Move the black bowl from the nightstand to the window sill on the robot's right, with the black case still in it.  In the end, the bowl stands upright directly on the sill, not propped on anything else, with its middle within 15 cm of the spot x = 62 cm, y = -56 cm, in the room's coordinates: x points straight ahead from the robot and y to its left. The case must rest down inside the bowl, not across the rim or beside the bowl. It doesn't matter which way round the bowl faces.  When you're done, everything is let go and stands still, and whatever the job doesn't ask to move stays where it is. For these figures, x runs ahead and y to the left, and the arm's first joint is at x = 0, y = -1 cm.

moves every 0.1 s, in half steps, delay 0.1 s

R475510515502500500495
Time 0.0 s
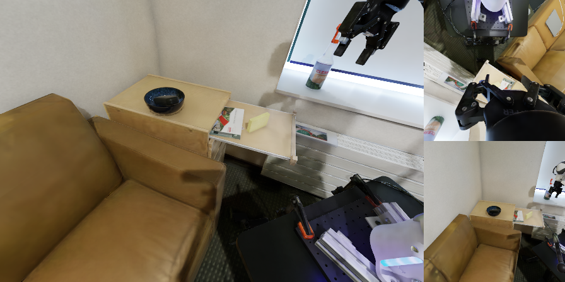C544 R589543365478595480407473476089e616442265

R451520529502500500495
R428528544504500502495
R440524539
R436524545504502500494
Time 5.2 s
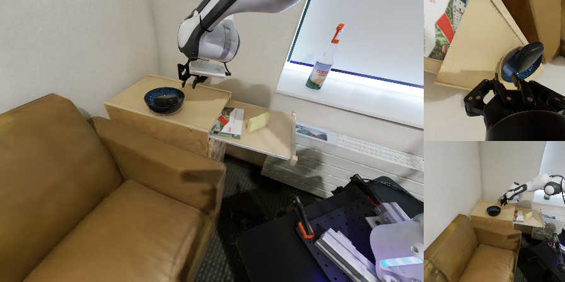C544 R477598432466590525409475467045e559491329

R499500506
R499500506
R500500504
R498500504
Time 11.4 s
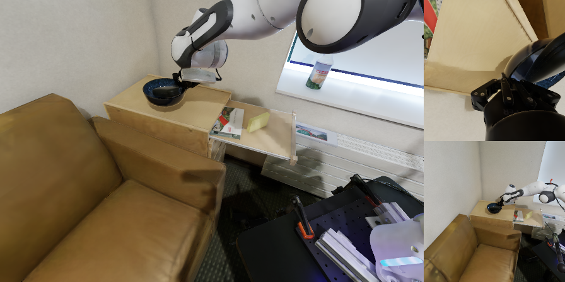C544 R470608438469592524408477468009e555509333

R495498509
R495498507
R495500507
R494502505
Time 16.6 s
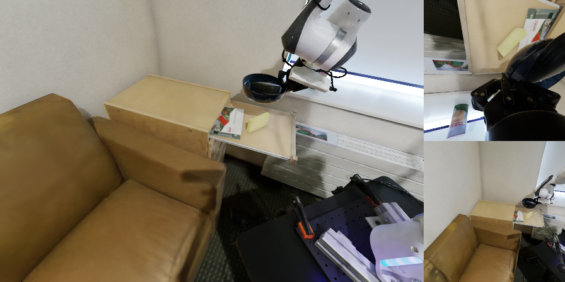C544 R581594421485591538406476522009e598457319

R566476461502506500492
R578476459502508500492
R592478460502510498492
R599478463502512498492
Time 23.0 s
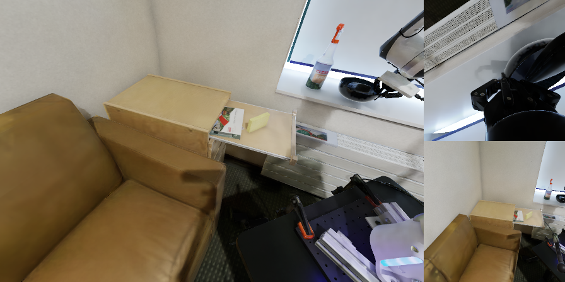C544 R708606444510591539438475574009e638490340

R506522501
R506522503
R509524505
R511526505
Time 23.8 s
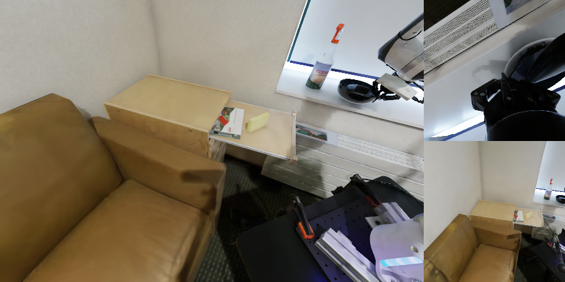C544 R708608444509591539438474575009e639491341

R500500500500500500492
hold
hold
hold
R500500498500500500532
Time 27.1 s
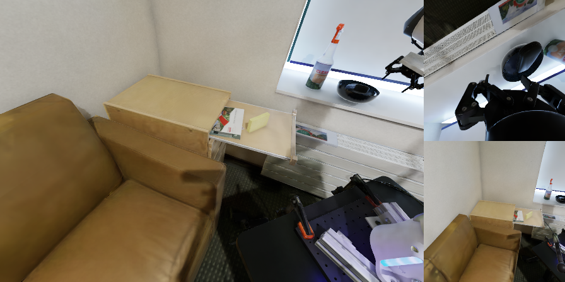C544 R705585434509591540439474574089e633472330

hold
hold
hold
hold
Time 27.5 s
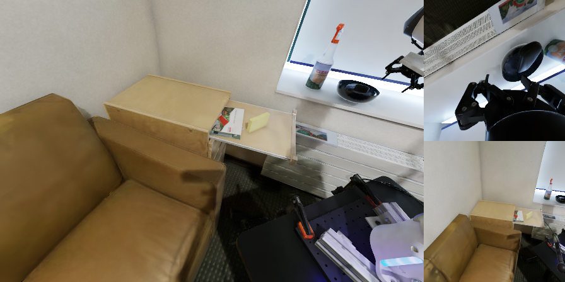C544 R705585434509591540439474574089e633472330

hold
hold
hold
hold
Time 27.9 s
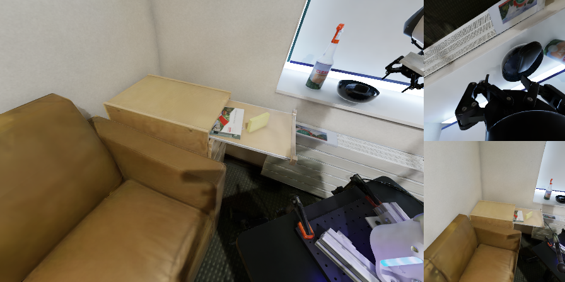C544 R705585434509591540439474574089e633472330

hold
hold
hold
hold
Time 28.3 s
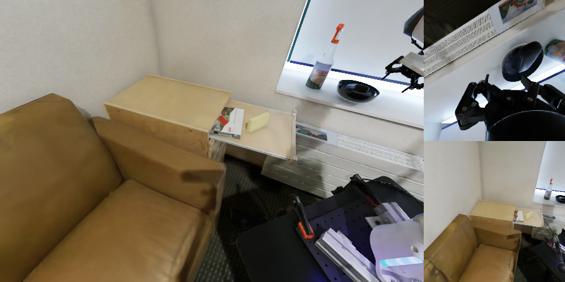C544 R705585434509591540439474574089e633472330

done
